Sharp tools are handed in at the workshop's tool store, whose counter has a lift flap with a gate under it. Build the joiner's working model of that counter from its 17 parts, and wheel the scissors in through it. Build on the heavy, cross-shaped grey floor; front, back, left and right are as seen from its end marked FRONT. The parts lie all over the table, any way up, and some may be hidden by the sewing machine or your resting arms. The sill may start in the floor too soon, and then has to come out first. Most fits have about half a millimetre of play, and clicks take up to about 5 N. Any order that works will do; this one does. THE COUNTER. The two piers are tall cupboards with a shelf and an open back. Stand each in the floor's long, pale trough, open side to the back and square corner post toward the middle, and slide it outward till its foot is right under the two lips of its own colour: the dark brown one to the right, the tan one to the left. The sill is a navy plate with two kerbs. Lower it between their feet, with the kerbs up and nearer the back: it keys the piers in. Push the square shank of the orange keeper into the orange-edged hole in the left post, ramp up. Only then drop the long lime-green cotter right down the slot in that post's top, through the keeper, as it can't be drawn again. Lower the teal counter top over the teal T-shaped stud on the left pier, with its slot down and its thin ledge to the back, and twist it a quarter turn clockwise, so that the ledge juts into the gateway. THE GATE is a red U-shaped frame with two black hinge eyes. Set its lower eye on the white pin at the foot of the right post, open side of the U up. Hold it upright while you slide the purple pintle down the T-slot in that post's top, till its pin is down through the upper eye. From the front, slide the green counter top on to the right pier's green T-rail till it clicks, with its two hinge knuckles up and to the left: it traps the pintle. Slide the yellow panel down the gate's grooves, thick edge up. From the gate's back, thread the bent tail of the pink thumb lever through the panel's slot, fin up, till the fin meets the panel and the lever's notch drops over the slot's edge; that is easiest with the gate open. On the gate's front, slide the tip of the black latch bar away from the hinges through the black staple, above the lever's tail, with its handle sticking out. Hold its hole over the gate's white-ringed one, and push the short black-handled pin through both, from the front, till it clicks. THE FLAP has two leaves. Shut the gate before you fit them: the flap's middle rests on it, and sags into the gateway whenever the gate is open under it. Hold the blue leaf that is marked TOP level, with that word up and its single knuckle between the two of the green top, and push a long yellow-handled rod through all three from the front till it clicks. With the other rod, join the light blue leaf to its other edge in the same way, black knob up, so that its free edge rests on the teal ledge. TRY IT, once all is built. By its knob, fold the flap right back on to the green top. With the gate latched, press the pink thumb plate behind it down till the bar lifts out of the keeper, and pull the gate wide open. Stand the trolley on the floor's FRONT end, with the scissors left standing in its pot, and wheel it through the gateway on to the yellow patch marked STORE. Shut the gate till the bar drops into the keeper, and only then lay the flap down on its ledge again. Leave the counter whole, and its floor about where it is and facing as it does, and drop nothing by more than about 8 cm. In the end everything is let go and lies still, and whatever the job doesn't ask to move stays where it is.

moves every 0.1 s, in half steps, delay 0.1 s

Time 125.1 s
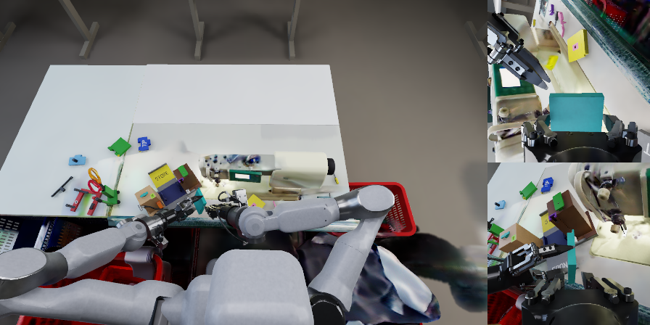C564 R464750325440572535579548537025e599690308 L453761334563553556461585464078e379643251

R590482502509478493500 L428438514491498533490
R599480497507474491500 L398454515483494553490
R604480501507476491500 L380456517480496562490
R600478501509474493500 L376458521478498566490
R586482502509478493500 L369460524476500566490
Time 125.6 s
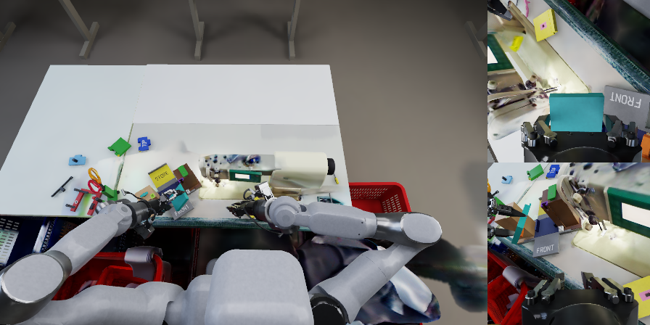C564 R488746325439575525572539557025e621686287 L431751336536581547435558450078e406619246

R576484505507482495500e542474417 L371462523472500564490e605464534
R556488503504486496500e524434434 L370474520470500562490e572486551
R546492506504492496500 L373480523471500558490
R540494504504492496500 L416520517481500534490
R540494504502492496500e496424453 L461554511493500513490e456524548
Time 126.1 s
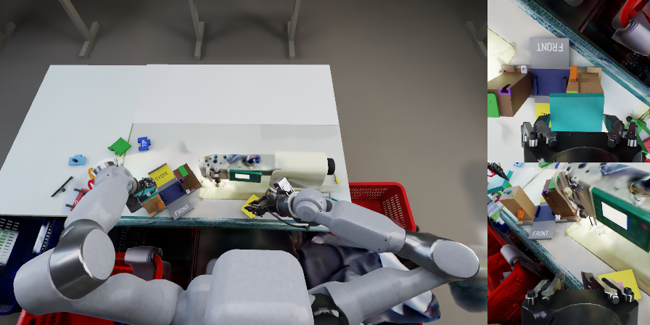C564 R503742324438576520564533569025e630676268 L398746340488596525419504442078e428611257

R536494505502492496500e493436461 L486556497e436522520
R532494507502494498500 L502536498
R518496504 L502516498
R506498503e499488494 L500508496
hold
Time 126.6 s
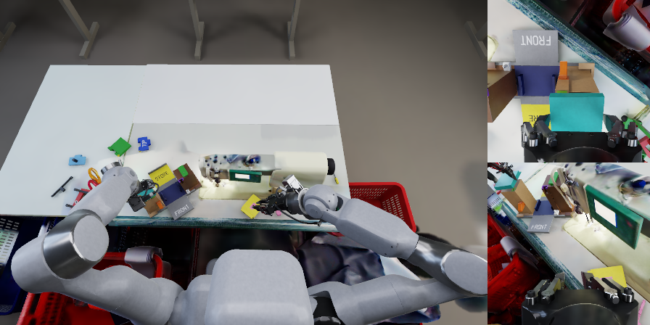C564 R510741325439577518560531573025e629666260 L395754340484596522419500442078e422615263

hold
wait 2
L502500498
L504502498500502500490
L502504498
L502506498
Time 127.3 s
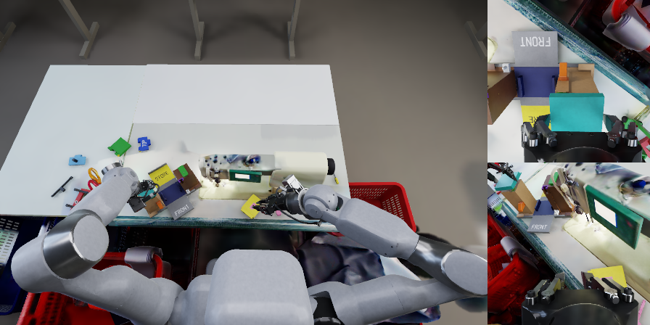C564 R509741325439577518560532573025e629665260 L395755340484596522418500442078e421615263

L500508498e480506496
L500510498e478506496
L502508500
L500500500
L500500500
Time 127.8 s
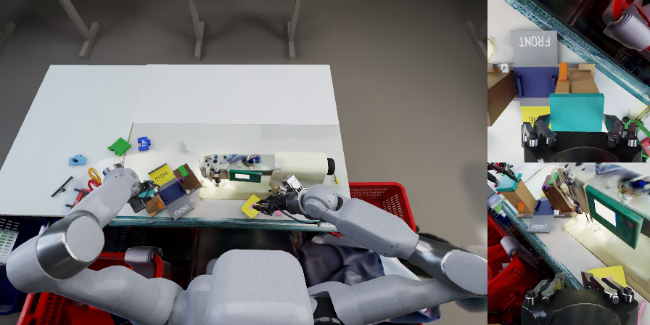C564 R509741325439577518560532573025e629665260 L395756340484596523418500443078e419616263

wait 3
L500496498
L500496496
L500496496
L500496498
L500496498
L500496498
L500496498
hold
L500502498
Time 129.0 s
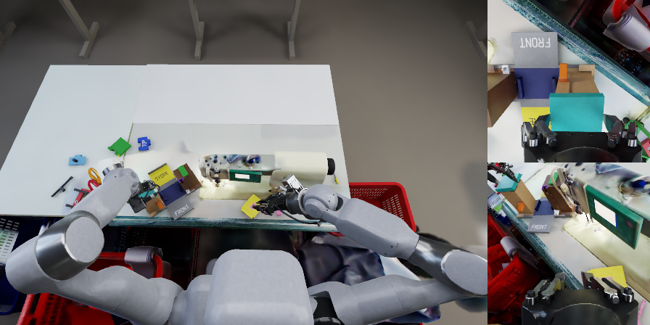C564 R509741325439577518560532573025e629665260 L395756340484596522418500443078e419616263

L500506498
L500508498
L500510498
L500500500
hold
